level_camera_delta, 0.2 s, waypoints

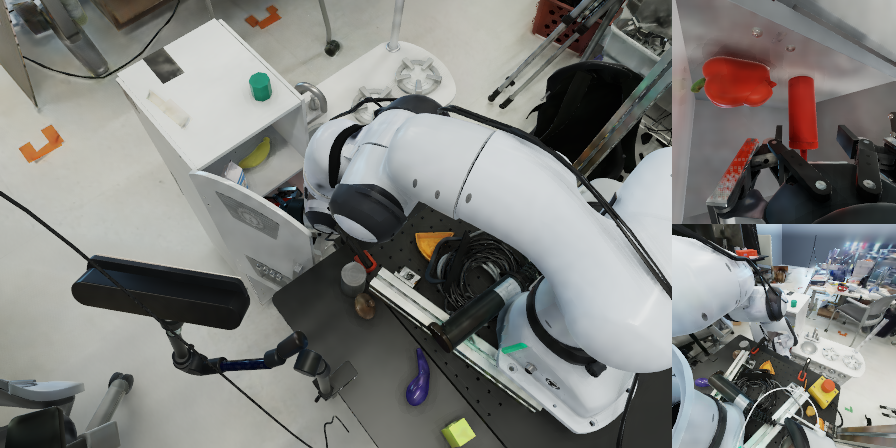R -216 1140 595, -84 47 29, -33 0 -94, 69. Camera 1212, -2 90 44, 100 2 0

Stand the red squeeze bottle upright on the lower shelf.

R513487483492500495501
